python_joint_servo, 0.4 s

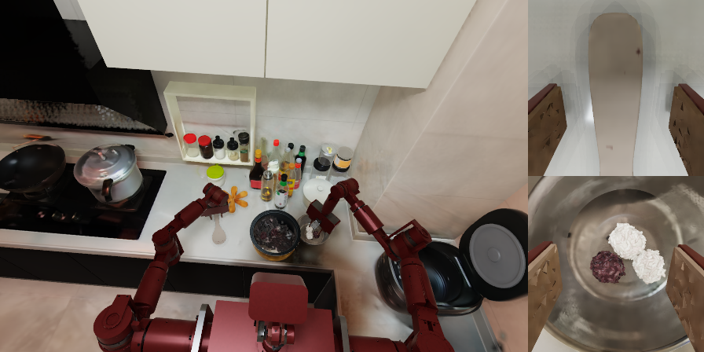R joints -14 80 27 -50 70 96 -101, 528 -199 125, -3 12 -99, 69 72 6, 47. L joints 14 87 -8 -34 -71 77 -49, 612 299 22, 12 1 -99, 29 -96 2, 47. Camera -95 33 1224, 64 2 -77, 7 -100 3
right.servo_j([-0.247, 1.389, 0.464, -0.867, 1.230, 1.675, -1.768])
right.gripper.move(0.047)
left.servo_j([0.248, 1.518, -0.144, -0.600, -1.246, 1.342, -0.857])
left.gripper.move(0.047)

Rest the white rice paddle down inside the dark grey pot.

left.servo_j([0.260, 1.526, -0.140, -0.579, -1.247, 1.325, -0.842])
left.gripper.move(0.046)
